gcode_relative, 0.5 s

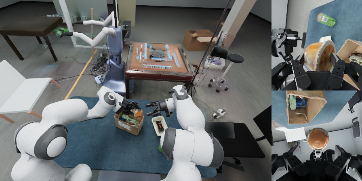R 518 -139 316, -12 93 -34, -98 -5 20, 85. L 507 -59 300, -9 -80 -59, -19 59 -78, 61. Camera -46 -66 1125, 69 2 -73, 6 -100 3

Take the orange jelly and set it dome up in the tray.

T1 G91 G1 X-2.3 Y10.5 Z-2.9 A0.2 B-0.2 C-0.1 S84.5
T2 G91 G1 X0.7 Y-1.2 Z2.0 A-0.3 B-0.1 C0.0 S21.4
